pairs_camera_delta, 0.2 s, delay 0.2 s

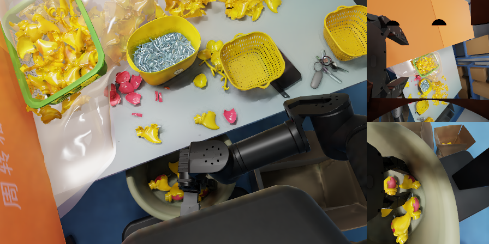R 57 223 898, 21 40 89, -97 1 23, 66. L -390 -45 247, -5 -28 96, 100 -2 4, 108. Camera 753, 0 -31 -95

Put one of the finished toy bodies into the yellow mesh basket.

R: position x=+1 y=+1 z=+0 rotation rx=+0.0 ry=+0.0 rz=-0.1 grip=-49
